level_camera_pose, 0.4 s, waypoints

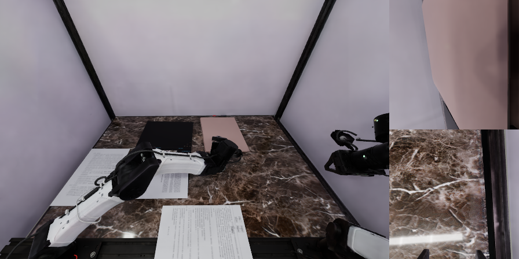R 468 414 286, 3 91 41, 100 0 -9, 38. L 112 532 507, 13 36 93, -9 93 -35, 84. Camera 582, -1 64 76, 100 1 0
R617604322503591541600500491038 L528633377513536593491593465084

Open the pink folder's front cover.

L526634379511536592490593465085
